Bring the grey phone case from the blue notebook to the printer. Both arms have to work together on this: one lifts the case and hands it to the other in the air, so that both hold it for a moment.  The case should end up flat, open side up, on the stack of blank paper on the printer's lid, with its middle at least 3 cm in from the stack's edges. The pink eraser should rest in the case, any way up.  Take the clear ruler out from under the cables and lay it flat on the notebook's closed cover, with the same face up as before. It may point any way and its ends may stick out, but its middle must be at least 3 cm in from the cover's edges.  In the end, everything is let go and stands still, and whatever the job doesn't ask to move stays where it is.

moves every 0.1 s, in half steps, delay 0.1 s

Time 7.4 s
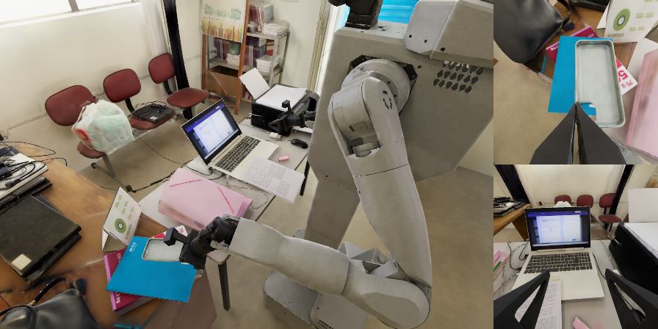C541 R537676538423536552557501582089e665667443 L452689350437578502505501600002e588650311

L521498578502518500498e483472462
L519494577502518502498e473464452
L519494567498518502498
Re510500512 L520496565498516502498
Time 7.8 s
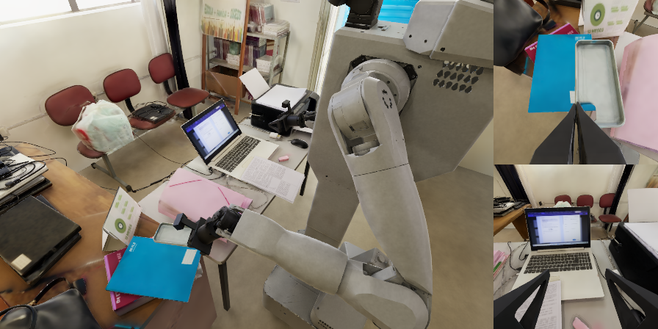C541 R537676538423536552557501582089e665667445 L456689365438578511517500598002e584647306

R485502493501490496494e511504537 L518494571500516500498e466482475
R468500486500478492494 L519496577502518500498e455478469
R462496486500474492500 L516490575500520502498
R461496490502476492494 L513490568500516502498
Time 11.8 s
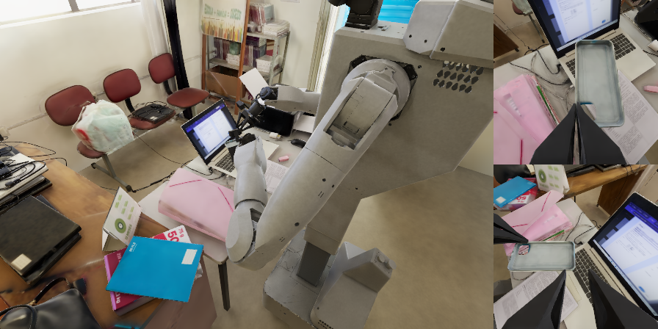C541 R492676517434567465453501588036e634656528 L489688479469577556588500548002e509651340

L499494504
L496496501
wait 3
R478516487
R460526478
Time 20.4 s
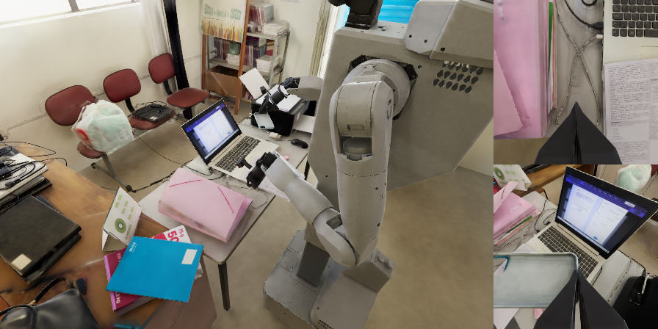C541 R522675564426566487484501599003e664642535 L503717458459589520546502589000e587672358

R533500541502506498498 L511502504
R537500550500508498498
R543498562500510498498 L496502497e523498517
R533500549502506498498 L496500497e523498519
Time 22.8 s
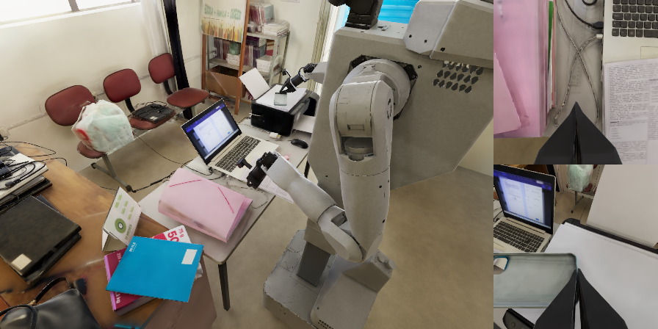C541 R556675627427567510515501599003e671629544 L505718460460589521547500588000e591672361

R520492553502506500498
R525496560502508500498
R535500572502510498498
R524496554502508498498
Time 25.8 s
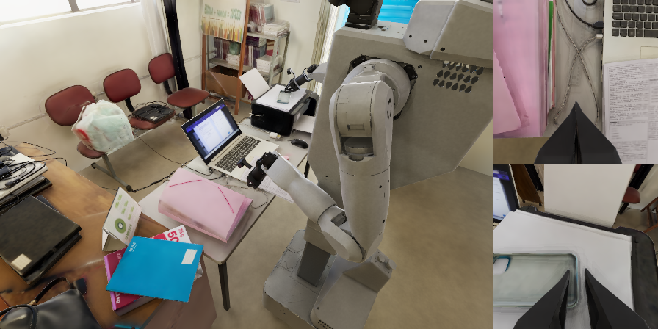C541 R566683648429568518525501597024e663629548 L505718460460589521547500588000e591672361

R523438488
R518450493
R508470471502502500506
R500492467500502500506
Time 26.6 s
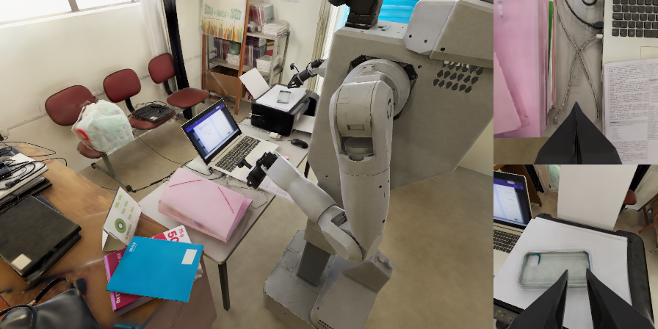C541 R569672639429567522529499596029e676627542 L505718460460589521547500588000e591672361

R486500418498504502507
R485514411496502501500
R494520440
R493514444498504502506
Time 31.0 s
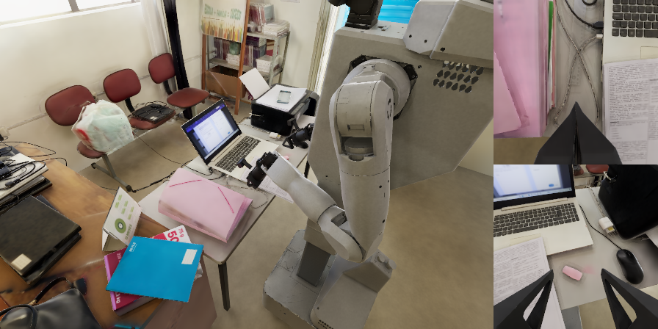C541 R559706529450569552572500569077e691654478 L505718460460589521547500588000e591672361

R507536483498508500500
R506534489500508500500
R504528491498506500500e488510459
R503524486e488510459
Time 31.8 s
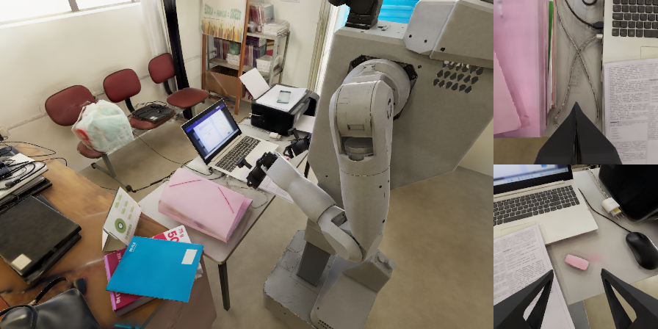C541 R560715525454571554576500565077e688657465 L505718460460589521547500588000e591672361

R503514495500504500500e490506469
R503510496e490506469
R500508492
hold
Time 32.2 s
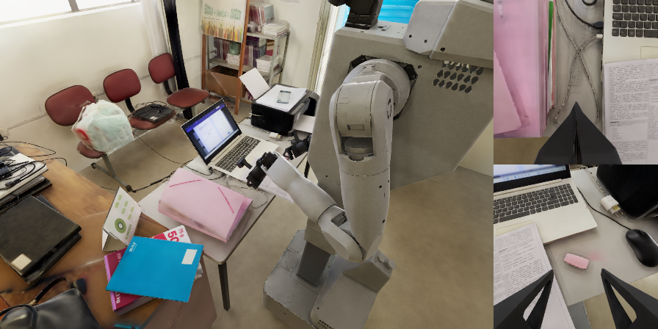C541 R560717524455571555577500564077e686658461 L505718460460589521547500588000e591672361

R501502504
hold
hold
hold
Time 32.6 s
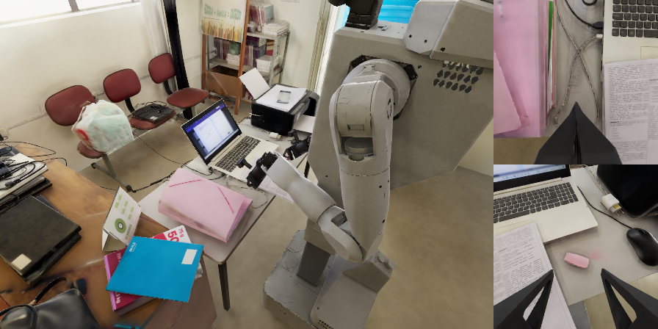C541 R561717524455571555577500564077e685659460 L505718460460589521547500588000e591672361

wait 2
R492514509500516500500
R484526517500532500500
R472534517498540502500
R465530513497536504500e391538405
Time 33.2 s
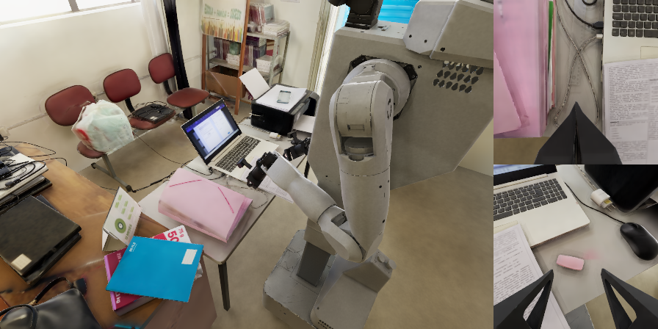C541 R560722528466571562587499549077e678662453 L505718460460589521547500588000e591672361

R476518506499522504500e417522416
R486522507500516502500e434514432
R490530500496512501500
R488526500496510501500
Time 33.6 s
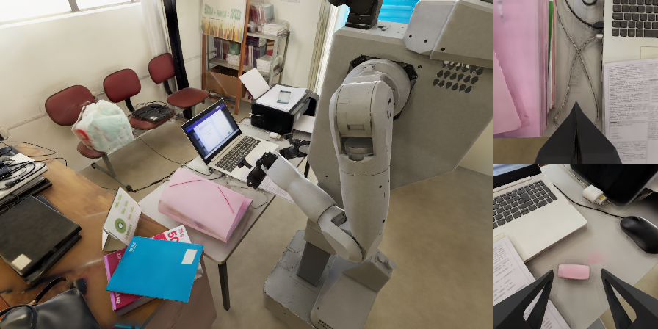C541 R557727528473571565592499539077e665666443 L505718460460589521547500588000e591672361

R490514510500508502500
R494510509502506500500e471504482
R495512503e477502481
R495514497
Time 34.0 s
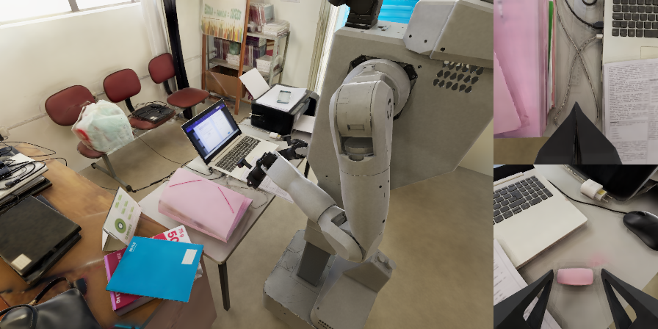C541 R556729532476570567594499535077e660667440 L505718460460589521547500588000e591672361

R496516499
R496512501
R494504501500500502460
R496500499500500502460
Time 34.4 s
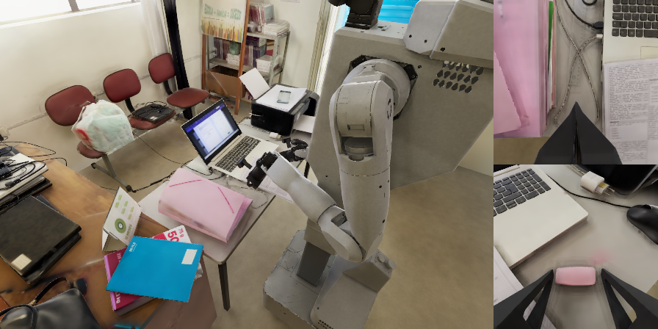C541 R556732531476571566594499535063e659668439 L505718460460589521547500588000e591672361

R496498499500500502460
R498498498500500500460
R498498498500500500460
R498498500500500500460
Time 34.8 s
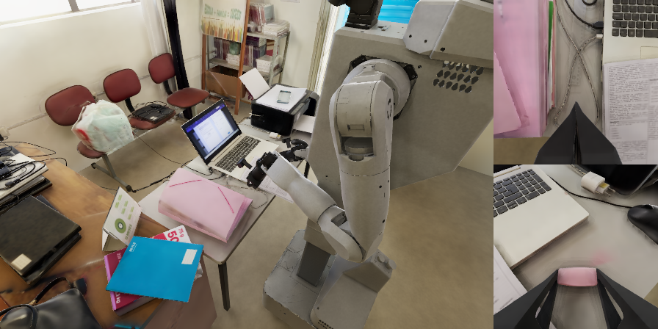C541 R556732531476571566594499535058e659668440 L505718460460589521547500588000e591672361

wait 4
R499456514500492502490
R499414526502484502490
R500384541507480504490
R506386544508480502490
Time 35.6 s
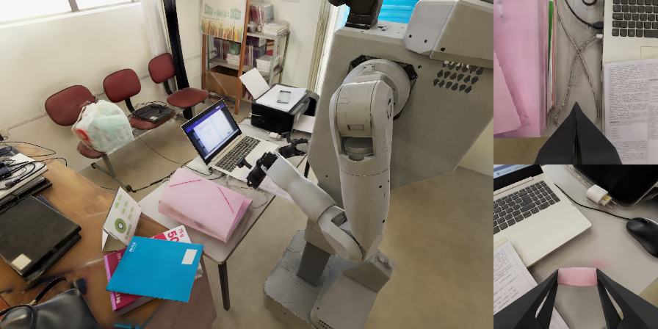C541 R555719535469570564590500543058e663667443 L505718460460589521547500588000e591672361

R503390537504480501490e528496532
R502390533504480501490e526496536
R501390537505480503490
R498390538505478503490
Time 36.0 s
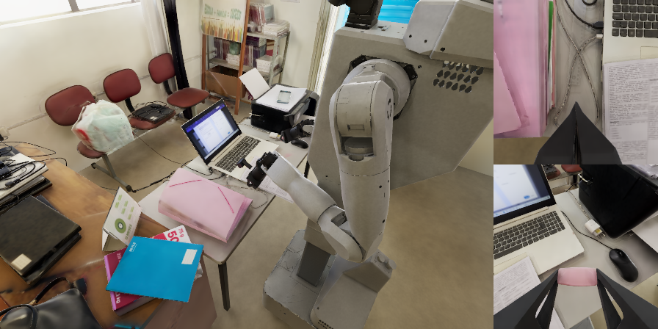C541 R554698541459569560583501556058e669666452 L505718460460589521547500588000e591672361

R507398556506478501490
R507402567506478501490e540486618
R506426571504480501490e542478629
R508442573504482499490e543470631
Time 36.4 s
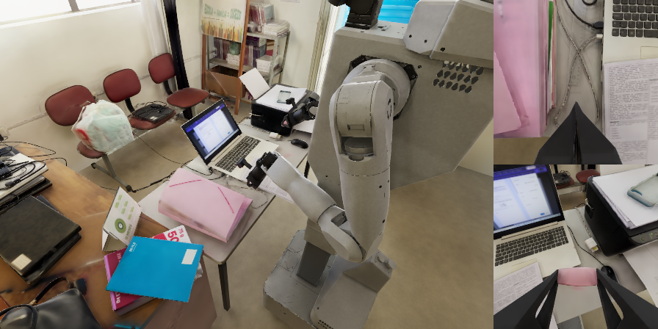C541 R556681552450567554575501566058e675664469 L505718460460589521547500588000e591672361

R511450580504482499490e542462627
R506468552502488498490e534466596
R507482555503490496490e535460593
R512492564501490496490
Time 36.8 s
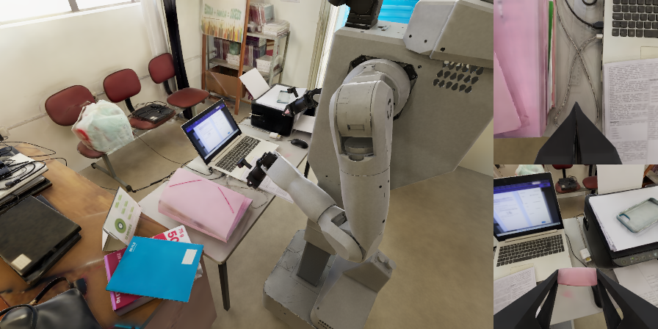C541 R557674563445567551569501573058e682658489 L505718460460589521547500588000e591672361

R514492574501488496490
R511490555505494497490e533446582
R507496548502494498490e537434589
R509502557500490498490
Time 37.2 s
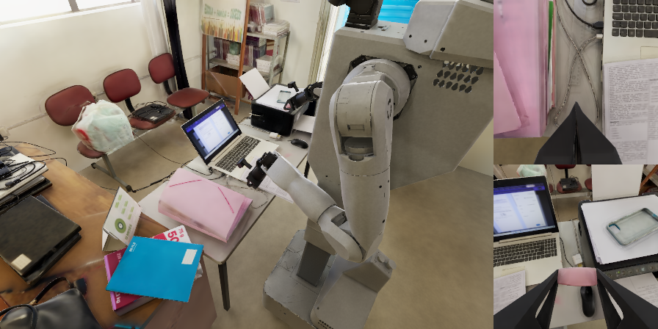C541 R558672574442566548564501577058e687650504 L505718460460589521547500588000e591672361

R519506577501488494490
R517502558501496494490e523438568
R512498553503494496490e521432569
R511498559500488498490
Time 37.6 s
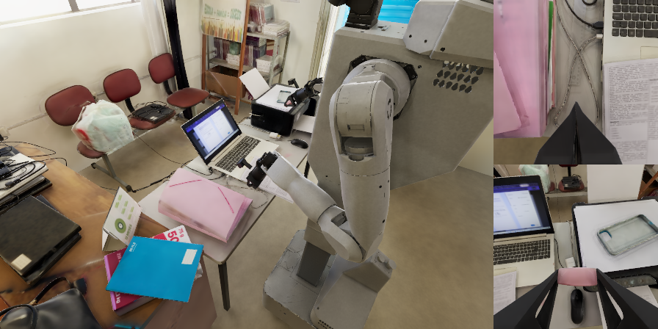C541 R560672586440568543559501580058e691639517 L505718460460589521547500588000e591672361

R518504575501490496490
R516502554e507450546
R510498551503494496490e504444550
R509500559500490498490
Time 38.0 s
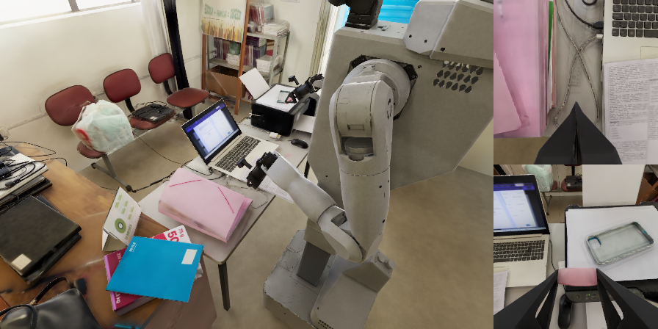C541 R562673596439569539554501584058e692629527 L505718460460589521547500588000e591672361

R517504579501492496490
R512500553
R508494551502494498490e493460537
R507496558500490500490e489454543
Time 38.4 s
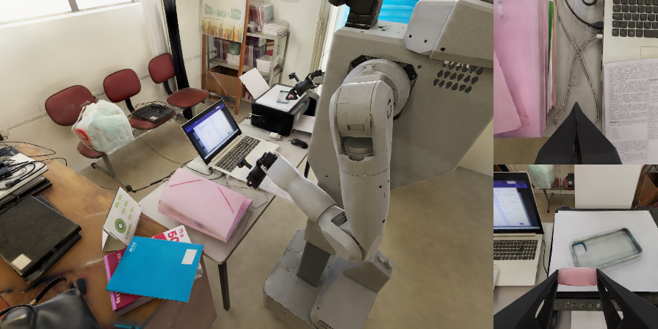C541 R564673607437569536550501587058e691620535 L505718460460589521547500588000e591672361

R517500577501492494490
R513494560503496496490
R504490544502494498490
R501496535500494500490
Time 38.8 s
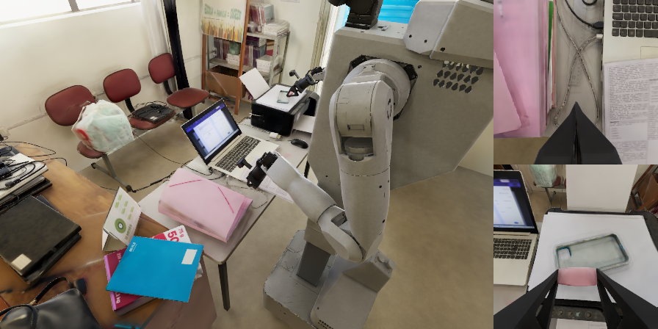C541 R566673618436570532545501589058e689614541 L505718460460589521547500588000e591672361

R509500538502496498490
R507496538
R503496527500496498490
R502496521
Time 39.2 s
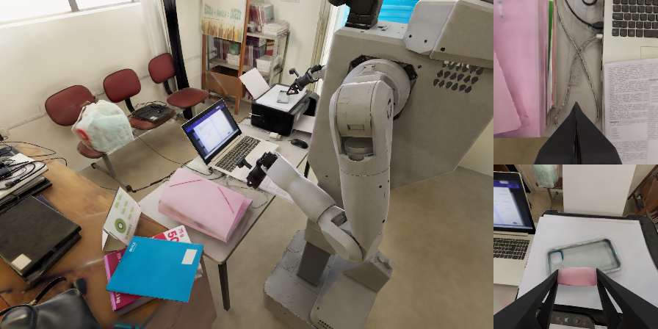C541 R567674624436571530543501590058e687612544 L505718460460589521547500588000e591672361

R502494521
R502496519502498500490
R503498517
R505500517500498498490
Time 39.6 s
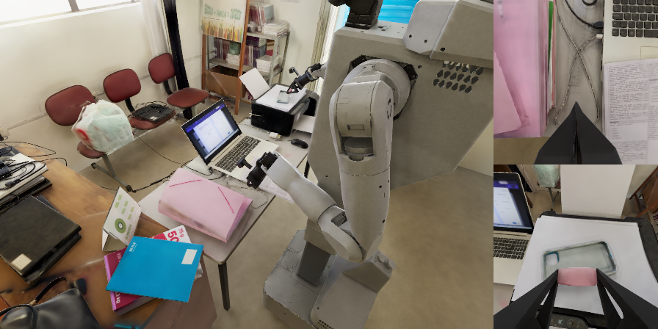C541 R568674627436571529542501591058e686610546 L505718460460589521547500588000e591672361

R502498513
R498494508
R500496502
hold
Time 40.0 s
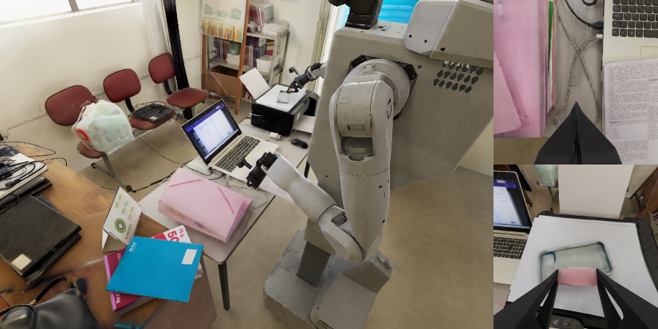C541 R568674628436571529542501591058e685610547 L505718460460589521547500588000e591672361

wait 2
R491510506
R486512507
R477510514
R472504517
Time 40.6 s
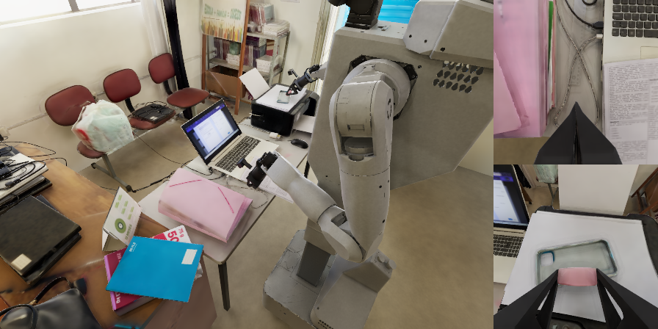C541 R566677629437572528541500591058e683611548 L505718460460589521547500588000e591672361

R474504519
R480510510
R487514505
R489514502
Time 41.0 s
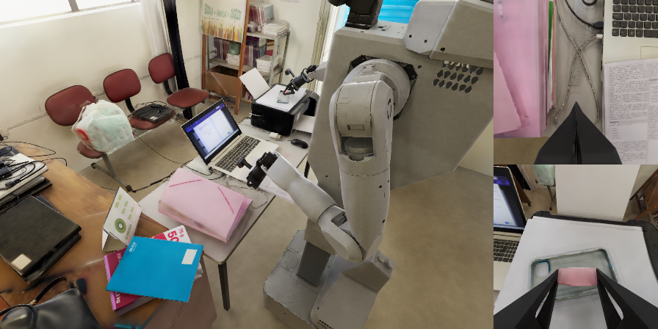C541 R563679632436571529541499591058e679614548 L505718460460589521547500588000e591672361

R491514502
R494510501
R496510501
R496514499
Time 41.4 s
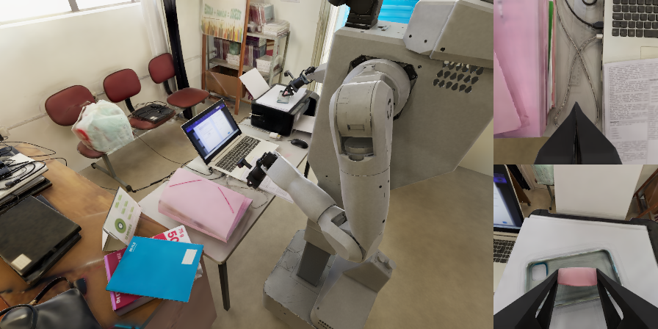C541 R562681632436571529541500591058e677617548 L505718460460589521547500588000e591672361

R496514499
R496508497
hold
hold
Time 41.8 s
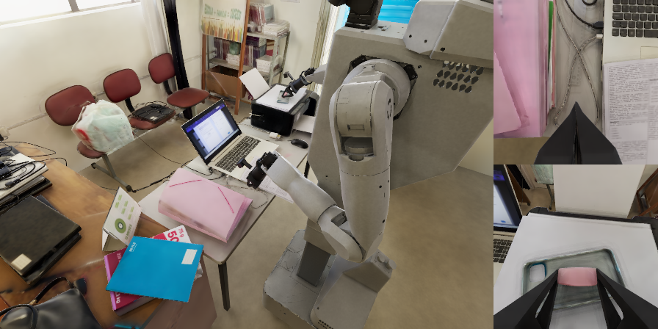C541 R561683632436571529541500591058e677618548 L505718460460589521547500588000e591672361

hold
R498502500500500502515
R498502498500500502515
R500502498500500500513
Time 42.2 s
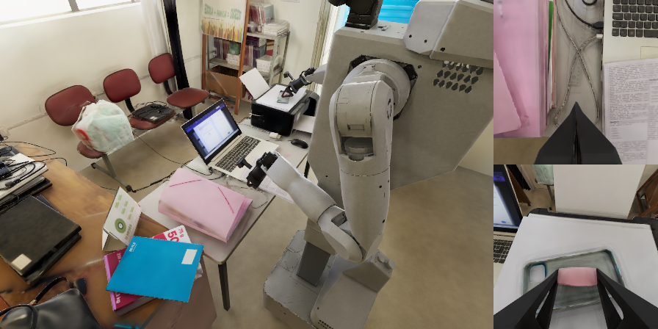C541 R561683632436571529541500591069e677618548 L505718460460589521547500588000e591672361

hold
hold
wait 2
R511478496502500502500
R516460493
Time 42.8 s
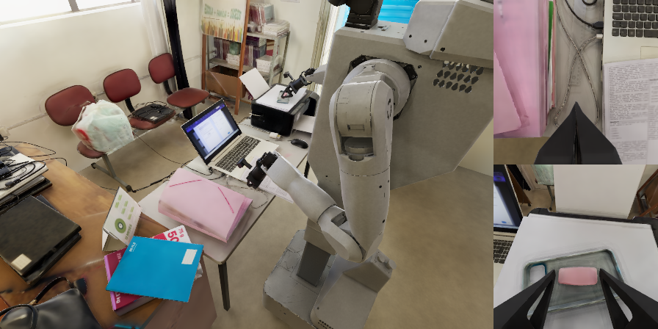C541 R562682632435571529542501591071e678616548 L505718460460589521547500588000e591672361

R524454491
R524452491502498500500
R525464489502498502500
R526480483502500502500
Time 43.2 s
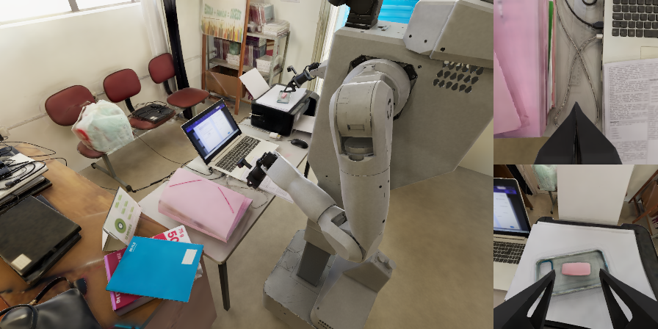C541 R565670631433568530541500591071e684610547 L505718460460589521547500588000e591672361

R528486481502500502500
R527484477499498504500
R533476476501498506500
R524486482e524514472
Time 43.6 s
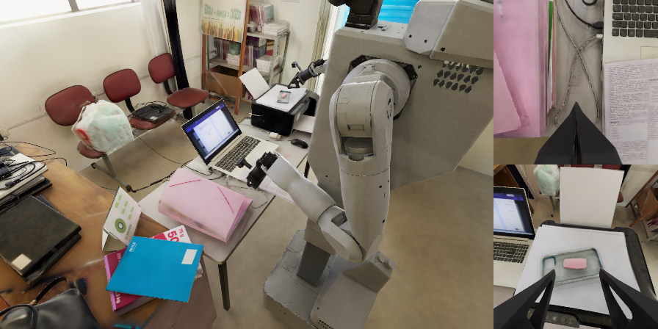C541 R570663630431565532541499591071e689608545 L505718460460589521547500588000e591672361

R515508485e511514484
R504516489
R499504494
R498500498
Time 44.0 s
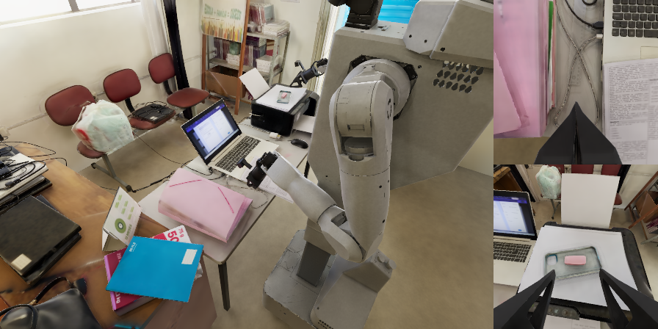C541 R572664628430564532541500591071e692610542 L505718460460589521547500588000e590672362

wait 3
L479516512499504496500
L457534522495508493500
L440532523495508495500
L429524518494508501500
